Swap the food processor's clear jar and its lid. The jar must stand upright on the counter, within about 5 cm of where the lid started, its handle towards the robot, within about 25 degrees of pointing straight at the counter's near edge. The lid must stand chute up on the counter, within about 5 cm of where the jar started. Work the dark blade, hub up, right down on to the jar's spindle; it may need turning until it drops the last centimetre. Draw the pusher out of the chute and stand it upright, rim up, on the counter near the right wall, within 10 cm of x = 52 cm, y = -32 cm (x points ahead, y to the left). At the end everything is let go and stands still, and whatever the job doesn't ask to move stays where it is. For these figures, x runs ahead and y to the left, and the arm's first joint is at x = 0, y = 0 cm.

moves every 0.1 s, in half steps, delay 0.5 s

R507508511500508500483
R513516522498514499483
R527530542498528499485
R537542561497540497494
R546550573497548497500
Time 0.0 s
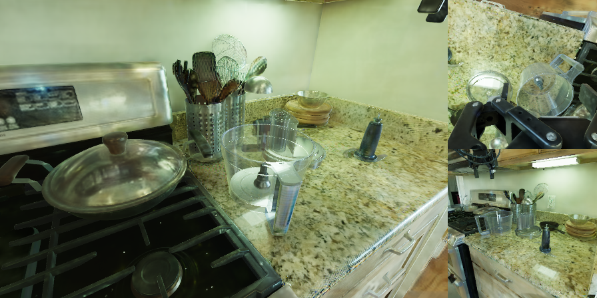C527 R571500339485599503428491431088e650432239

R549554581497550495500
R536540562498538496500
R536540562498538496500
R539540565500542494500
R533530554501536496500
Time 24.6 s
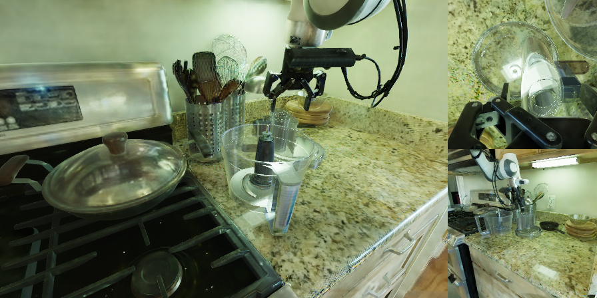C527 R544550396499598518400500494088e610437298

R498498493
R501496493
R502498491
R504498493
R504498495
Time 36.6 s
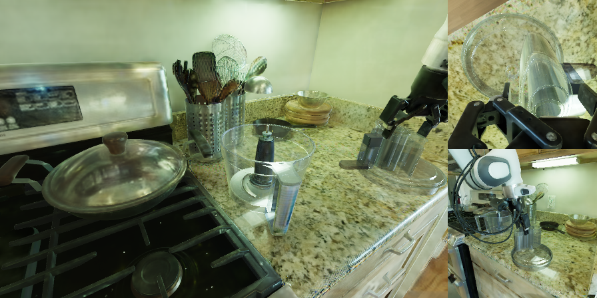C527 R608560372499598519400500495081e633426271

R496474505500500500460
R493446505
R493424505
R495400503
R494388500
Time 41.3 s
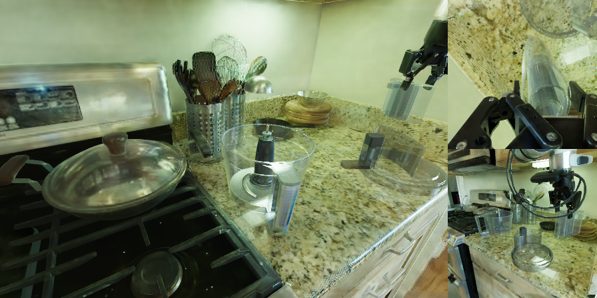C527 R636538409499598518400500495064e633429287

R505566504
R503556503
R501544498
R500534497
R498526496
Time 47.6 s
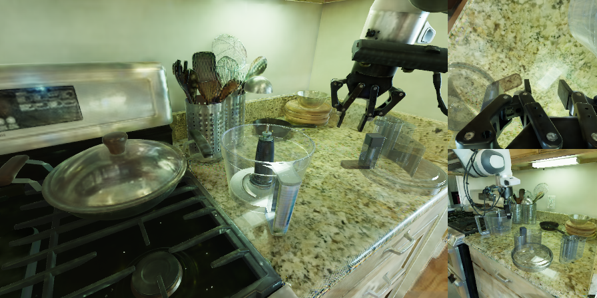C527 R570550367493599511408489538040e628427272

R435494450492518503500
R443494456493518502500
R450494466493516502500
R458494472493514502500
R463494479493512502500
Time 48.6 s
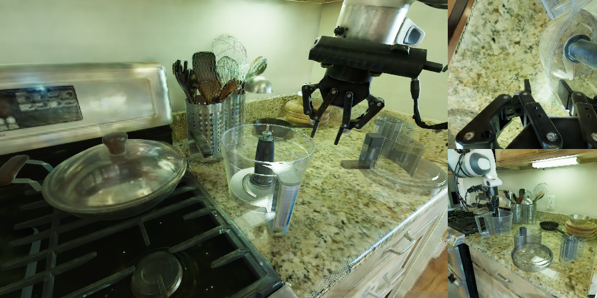C527 R550549351491599509415488551040e625427270

R472496489493508499500
R477498493493508499500
R480498496493506499500
R483500496493506499500
R483500496493506499500
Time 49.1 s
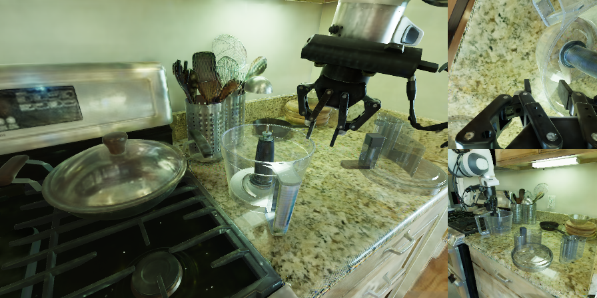C527 R547549349490599509416487553040e625427269

R483500496493506499500
R484500500496506499500
R489502501
R495502503
hold
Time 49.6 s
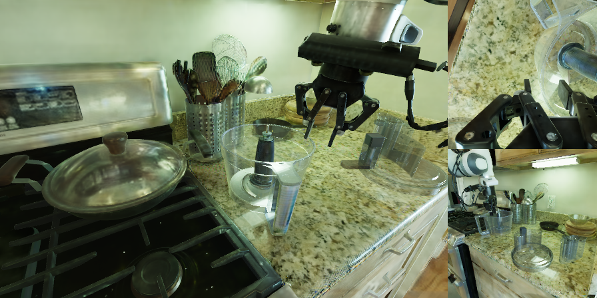C527 R545549348490599509417487554040e625427269

hold
R504500501
R503498500
hold
hold
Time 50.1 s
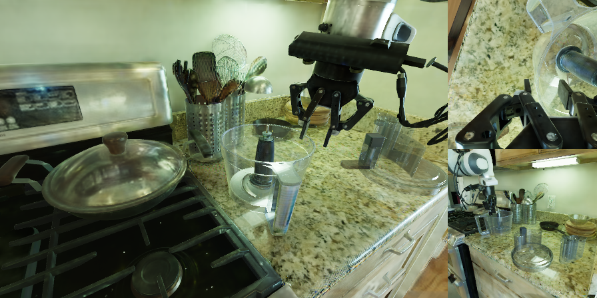C527 R543549347491599507418489557040e623427271

hold
R503498500
R503498500
R503498500
R504520501500496500500
R504540501
R506562502500492500500
R502574504502492501500
R499566507503490503500
R498554509503492503500
R498540509503492503500
R498526509504492501500
R498516509504492501500
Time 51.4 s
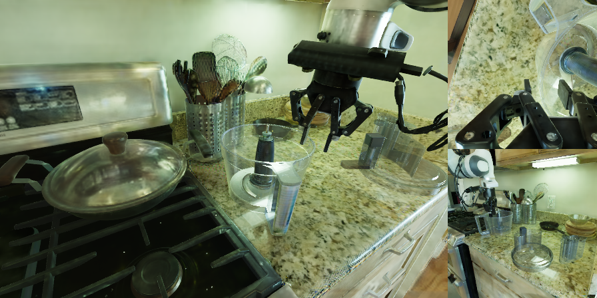C527 R544552347492600505418490557040e622427273

R498512509506494502460
R498510509505494504460
R498508509505494504463
R499510507503494503472
R500508506503494503481
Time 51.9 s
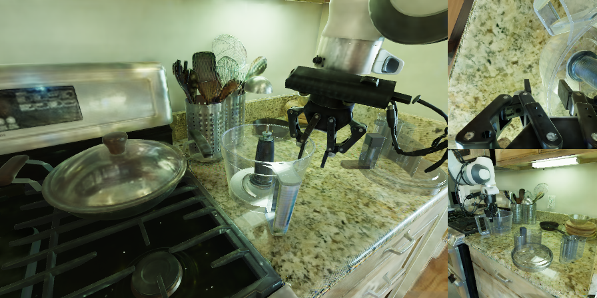C527 R544560347492600504418491556040e619428277

R502506504502496501490
R502494501502498501495
R502482501500500500495
R502468501500500500495
R502456501
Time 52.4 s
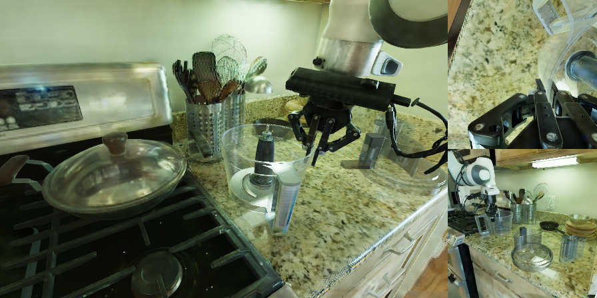C527 R543561348491599506417489555008e619428277

R502456501
R501456498
R501462498
R501466498
R503468497
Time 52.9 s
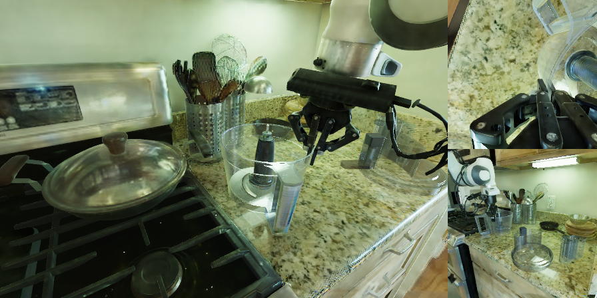C527 R543561348491599506416489553005e619428277

R503470497
R500472497
R498478499
R497488500
hold
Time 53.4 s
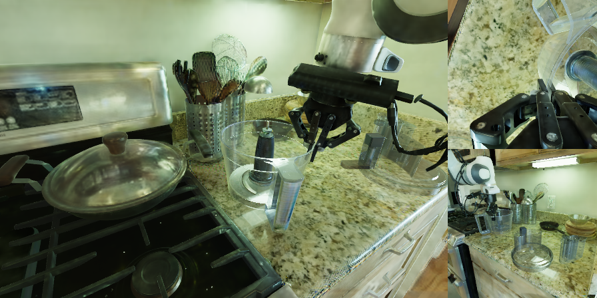C527 R544559348490599507416488553005e620428276

R497506500
R497508500
R497508500
R497508500
R497506500
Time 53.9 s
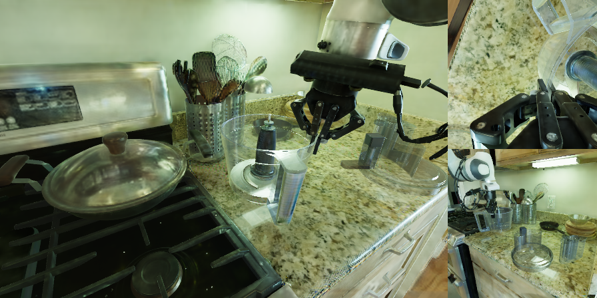C527 R544554348491599507416489553005e621427274

R497506500
R496504502
R497500503
R497500503
R497498503
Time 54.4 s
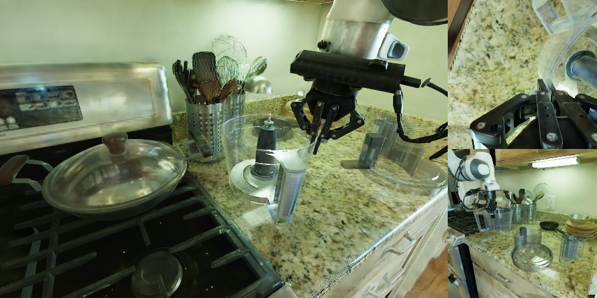C527 R544555348491599506416489554005e621427274

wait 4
R528502511502494501495
R556506521502488501495
R561506521502488501495
R575506530503488500495
R579504533503484500495
R585500539503482500495
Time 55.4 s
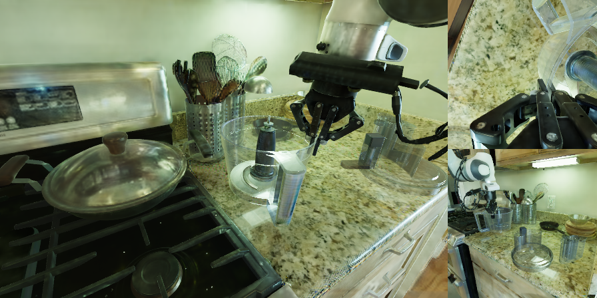C527 R544555348491599506416489553005e621428275

R572498530502484501495
R567496539502484501495
R562496545502484501495
R563498556502482501495
R549498550502484501495
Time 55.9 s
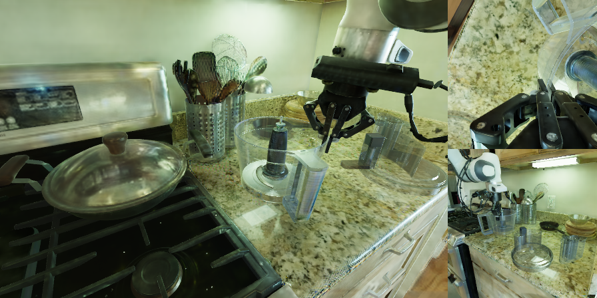C527 R554557355491599504412490546005e622428276

R540500561500484500495
R533502570500484500495
R531504581498484499495
R527506567497486497495
R523508572495486496495
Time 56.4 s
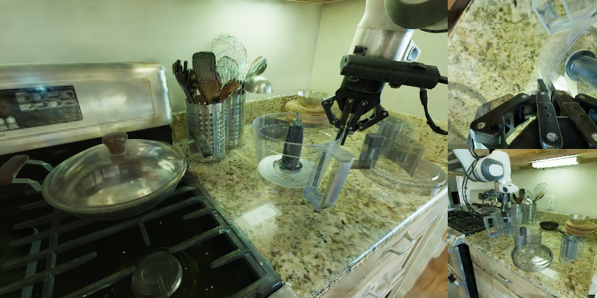C527 R566557364489599504407489536005e624428278

R519508574494486498495
R515508575494486498495
R514508570494486498495
R511510562494490498495
R507512548494494498495
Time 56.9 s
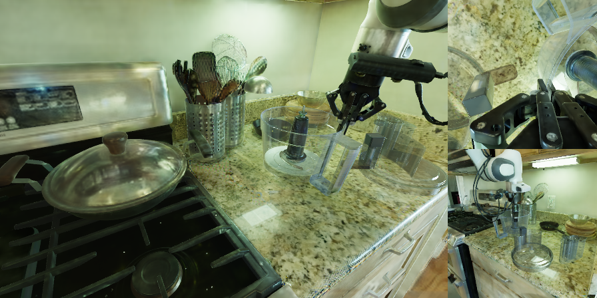C527 R573556378488599505404487526005e623429284

R503510537
R502510528
R503508521
R504506517
R505504515
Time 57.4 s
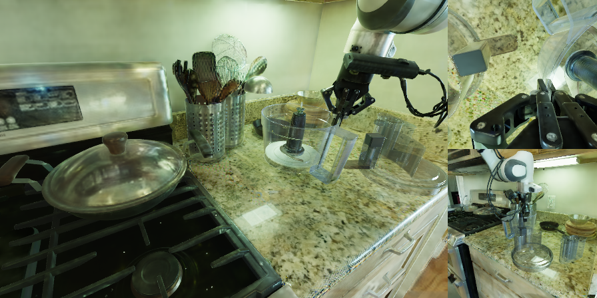C527 R575557391488599504403488519005e620432293

R505504515
R507504514
R506504508
R506502502
R505502497
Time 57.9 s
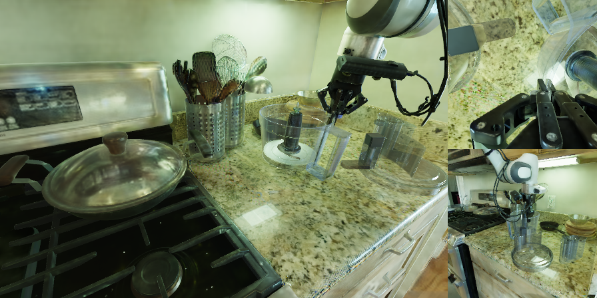C527 R575559397488599504402488518005e618435298

R507500495
R505500494
R505500494
R504498495
R503500497
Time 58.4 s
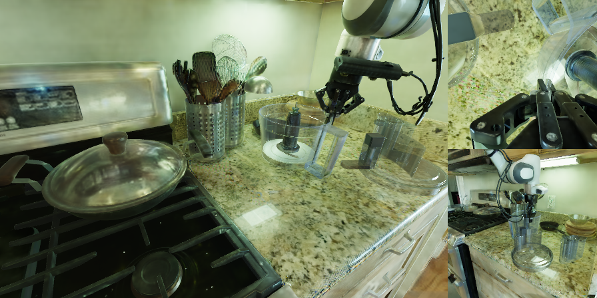C527 R575560400489599504402488518005e617436300

hold
hold
R500506500
R500512500
R500512500
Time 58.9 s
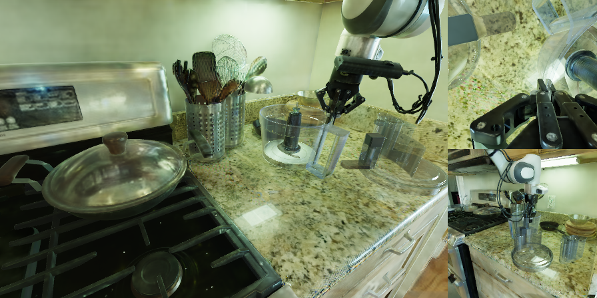C527 R576560399489599502402489518005e617436300

R499510502
R497506503
R499506502502500501535
R499506502502500501535
R499506502503500500533
R500506500503500500524
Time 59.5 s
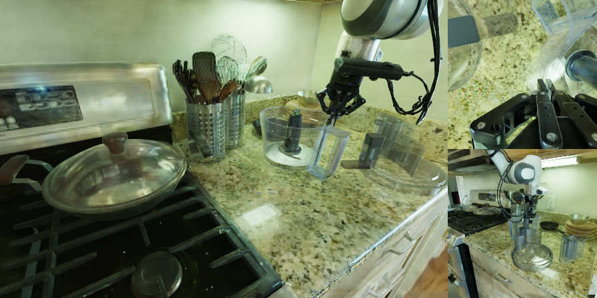C527 R576561399489599501402489518005e617436301

R500508500503500500515
R500508500503500500507
R501506498
R503506497
R501502496
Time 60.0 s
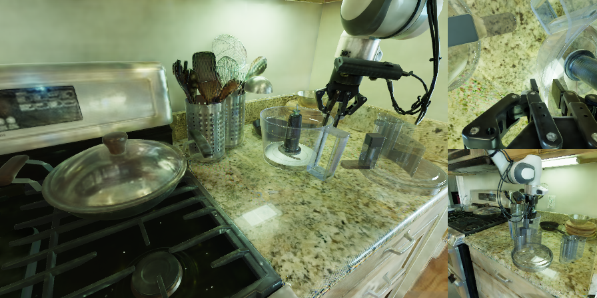C527 R576561399489599501402489518028e617437301

R501500496
R501498496
R501498496
R503496497
R501496498
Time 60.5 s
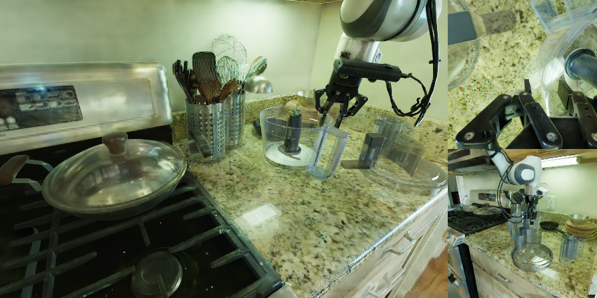C527 R576561400489599502402489518040e616437301

R501496498
R501496498
R501496498
R501496498
R501498498
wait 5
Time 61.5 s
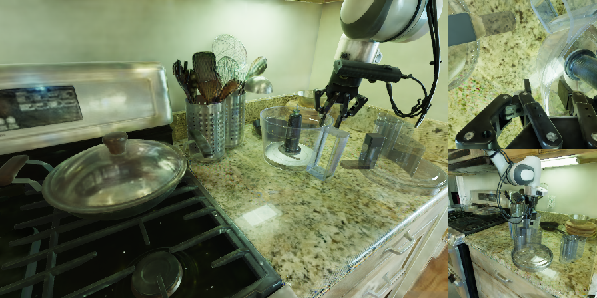C527 R575562399489599503402488518040e617437301

R505476504
R508452509
R519412508
R530380505497496497500
R547402479497492495500
R559436456497490492500
R569474435495488490500
R558496439495488493500
R563508438495488493500
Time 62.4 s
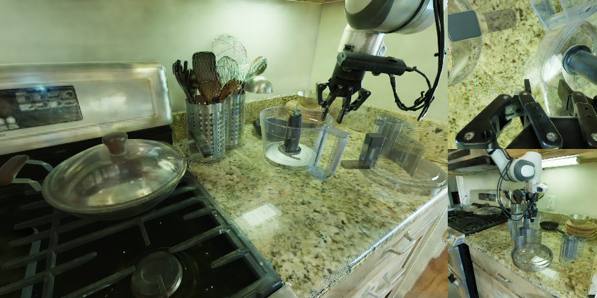C527 R577555400488599504402488518040e618435298

R573510442497488492500
R583514442498486490500
R569508453499490492500
R572512462501490493500
R574514469502488494500
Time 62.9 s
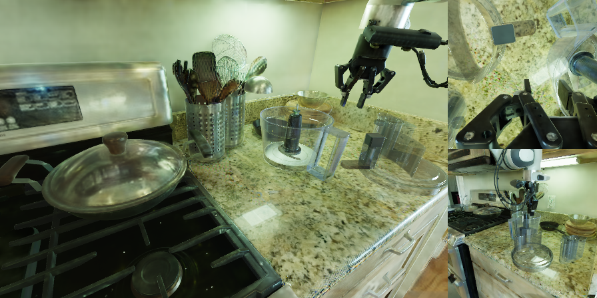C527 R586545394491600502401491512040e624430288

R577520474502488494500
R573518479502490494500
R564516486502490494500
R552512492504492495500
R544510498504494495500
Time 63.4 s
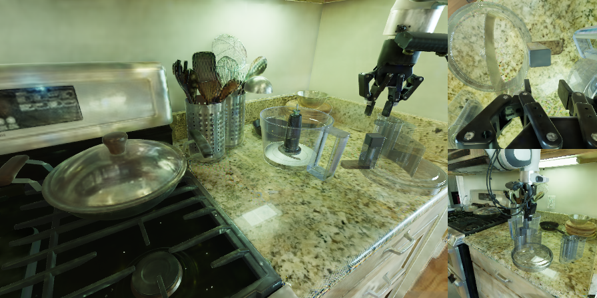C527 R598548384495600499400495506040e628428282

R537508500503494497500
R533504502503496497500
R530504505503496497500
R529502506503496497500
R527502505503496497500
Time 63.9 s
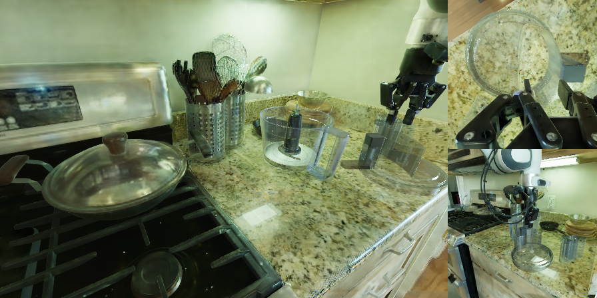C527 R609552380498600499400498500040e631427279

R527502505504496495500
R523500507
R518498507
R513496509
R513496509
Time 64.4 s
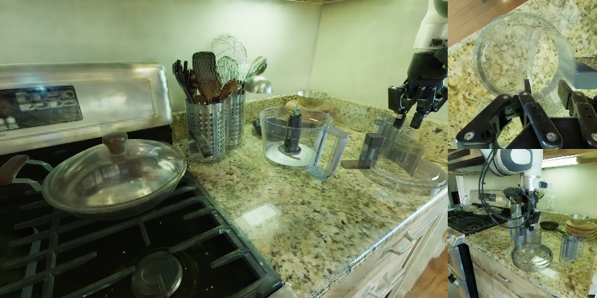C527 R614554378498600499400498498040e632427278

R509496508
R505498504
hold
hold
hold
